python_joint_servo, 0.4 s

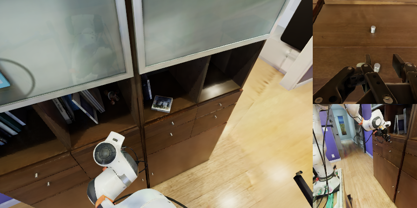R joints 2 10 8 -117 -14 154 20, 687 113 304, 47 1 -88, -2 100 0, 39. Camera 229 63 1123, 61 -27 -74, -40 -92 0
arm.servo_j([0.029, 0.175, 0.145, -2.038, -0.241, 2.695, 0.349])
arm.gripper.move(0.039)

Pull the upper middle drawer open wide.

arm.servo_j([0.033, 0.259, 0.137, -1.956, -0.255, 2.696, 0.351])
arm.gripper.move(0.034)
